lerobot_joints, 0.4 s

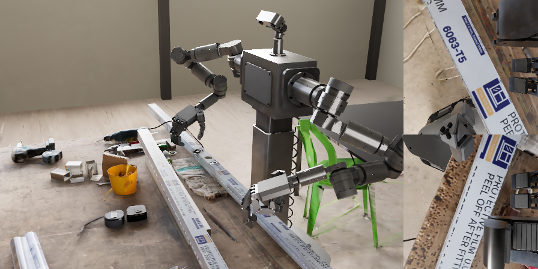R joints -20 48 -45 -137 -36 86 106, 272 -340 64, -19 6 -98, -96 20 20, 71, tips -59 -52 145, -79 -134 144, -56 -154 142, -6 -90 63. L joints -25 -59 -152 134 -115 -42 -119, 252 439 57, -29 -5 -96, 95 7 -29, 71, tips -58 72 136, -71 150 129, -51 180 130, -11 105 32. Camera 943 1678 861, -32 -88 -34, -94 34 0
{"right_j1.pos": -20.0, "right_j2.pos": 47.9, "right_j3.pos": -45.4, "right_j4.pos": -136.6, "right_j5.pos": -36.0, "right_j6.pos": 86.0, "right_j7.pos": 106.4, "right_grip.pos": 57, "right_thumb_x.pos": -59.4, "right_thumb_y.pos": -52.5, "right_thumb_z.pos": 144.9, "right_index_x.pos": -79.4, "right_index_y.pos": -133.9, "right_index_z.pos": 143.9, "right_middle_x.pos": -55.8, "right_middle_y.pos": -153.5, "right_middle_z.pos": 142.1, "right_ring_x.pos": -5.8, "right_ring_y.pos": -89.7, "right_ring_z.pos": 62.6, "left_j1.pos": -25.3, "left_j2.pos": -59.4, "left_j3.pos": -151.8, "left_j4.pos": 134.0, "left_j5.pos": -115.3, "left_j6.pos": -42.3, "left_j7.pos": -118.8, "left_grip.pos": 55, "left_thumb_x.pos": -58.3, "left_thumb_y.pos": 72.4, "left_thumb_z.pos": 135.9, "left_index_x.pos": -71.2, "left_index_y.pos": 150.1, "left_index_z.pos": 128.8, "left_middle_x.pos": -51.1, "left_middle_y.pos": 179.7, "left_middle_z.pos": 130.0, "left_ring_x.pos": -11.1, "left_ring_y.pos": 104.9, "left_ring_z.pos": 32.4}

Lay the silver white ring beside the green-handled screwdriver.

{"right_j1.pos": -20.9, "right_j2.pos": 49.1, "right_j3.pos": -45.9, "right_j4.pos": -135.2, "right_j5.pos": -36.3, "right_j6.pos": 86.2, "right_j7.pos": 107.2, "right_grip.pos": 59, "right_thumb_x.pos": -59.4, "right_thumb_y.pos": -52.5, "right_thumb_z.pos": 144.9, "right_index_x.pos": -79.2, "right_index_y.pos": -133.5, "right_index_z.pos": 143.8, "right_middle_x.pos": -55.5, "right_middle_y.pos": -153.1, "right_middle_z.pos": 142.0, "right_ring_x.pos": -5.7, "right_ring_y.pos": -89.8, "right_ring_z.pos": 62.9, "left_j1.pos": -25.0, "left_j2.pos": -58.9, "left_j3.pos": -149.3, "left_j4.pos": 132.8, "left_j5.pos": -116.2, "left_j6.pos": -40.4, "left_j7.pos": -115.9, "left_grip.pos": 57, "left_thumb_x.pos": -58.2, "left_thumb_y.pos": 73.0, "left_thumb_z.pos": 135.5, "left_index_x.pos": -71.0, "left_index_y.pos": 149.6, "left_index_z.pos": 128.7, "left_middle_x.pos": -50.7, "left_middle_y.pos": 178.9, "left_middle_z.pos": 130.1, "left_ring_x.pos": -10.9, "left_ring_y.pos": 104.9, "left_ring_z.pos": 33.2}
